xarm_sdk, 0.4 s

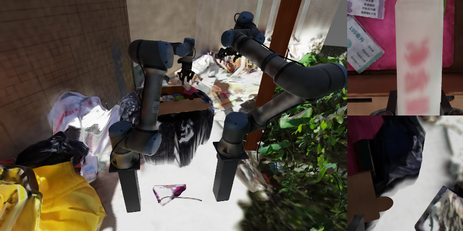R 370 -365 862, 49 1 -87, -1 -100 -2, 88. L 524 -123 666, 2 7 -100, 22 -97 -6, 33. Camera -803 140 1192, 85 -11 -52, -13 -99 0
right.set_servo_cartesian([370.3, -365.4, 861.5, -179.0, -29.6, -0.9])
right.set_gripper_position(850)
left.set_servo_cartesian([523.7, -123.1, 665.6, -176.6, -2.0, 12.9])
left.set_gripper_position(317)

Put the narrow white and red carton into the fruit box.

left.set_servo_cartesian([623.4, -128.4, 621.0, -175.6, -0.6, 13.0])
left.set_gripper_position(321)
